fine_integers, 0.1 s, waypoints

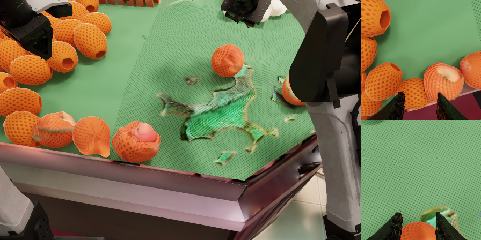R 552 -149 171, 53 -18 -83, -48 -87 -12, 33. L 362 316 223, 17 2 -99, -59 -80 -12, 32. Camera -84 -8 559, 61 4 -79, 3 -100 -3
55198,-14947,17149,28704,-7967,9030,3252,36207,31551,22339,-29018,9683,-2330,3242

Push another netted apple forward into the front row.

55719,-15326,15120,28601,-7899,8557,3240,36192,31546,22348,-28947,9703,-2337,3187
